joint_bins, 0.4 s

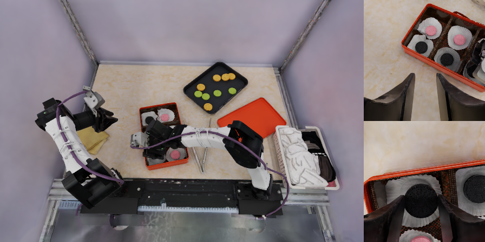R joints 68 119 84 -18 -15 -23, 159 171 54, -5 63 -78, 100 8 1, 45. L joints 39 68 65 -81 68 84, 236 313 253, 62 -69 -38, -75 -67 -1, 29. Camera -149 42 932, 48 0 -88, 2 -100 1

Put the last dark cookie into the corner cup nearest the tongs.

128 128 128 128 128 127 104 128 128 128 128 128 128 91
